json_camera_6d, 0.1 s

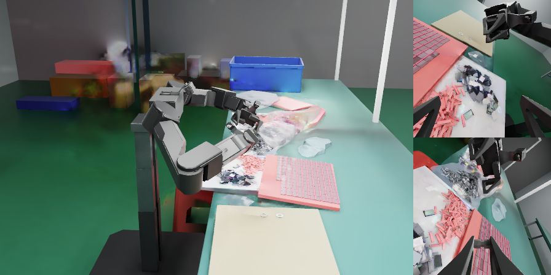R 181 11 1741, 28 -9 96, 71 -65 -27, 19. L 190 -45 1916, -11 62 -78, -89 -42 -21, 99. Base. Camera 811, 0 -94 -34
{"right": {"position": [0.181, 0.011, 1.741], "rotation": [-0.645, -0.756, 0.113, 0.712, -0.648, -0.271], "gripper": 0.019}, "left": {"position": [0.190, -0.045, 1.916], "rotation": [0.453, -0.668, -0.591, -0.885, -0.416, -0.208], "gripper": 0.099}, "base": [0.000, 0.000, 0.000]}

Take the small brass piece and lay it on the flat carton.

{"right": {"position": [0.178, 0.029, 1.718], "rotation": [-0.584, -0.785, 0.204, 0.741, -0.619, -0.261], "gripper": 0.006}, "left": {"position": [0.191, -0.040, 1.933], "rotation": [0.399, -0.620, -0.676, -0.910, -0.355, -0.213], "gripper": 0.100}, "base": [0.000, 0.000, 0.000]}
